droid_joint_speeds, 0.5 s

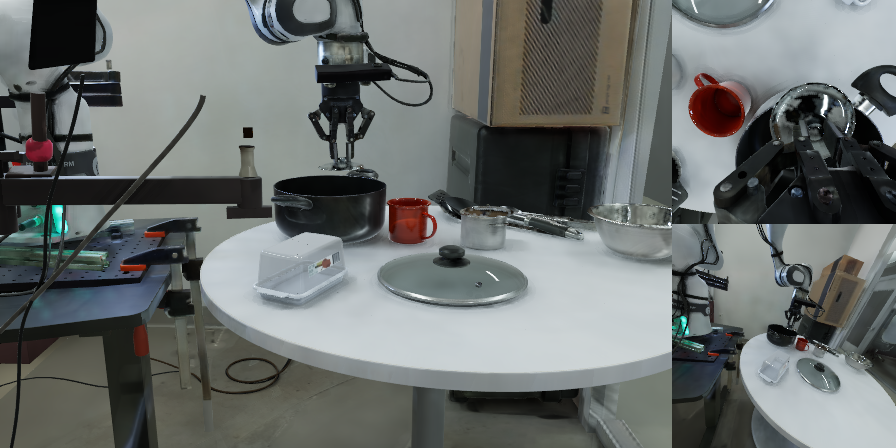R joints -27 10 36 -136 -11 144 -74, 503 79 183, 2 -1 -100, -100 -3 -2, 18. Camera 341 -1095 346, 12 96 -25, 99 -13 0

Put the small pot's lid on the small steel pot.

[0.19, 0.22, -0.03, 0.10, -0.20, 0.07, 0.31, 1.00]
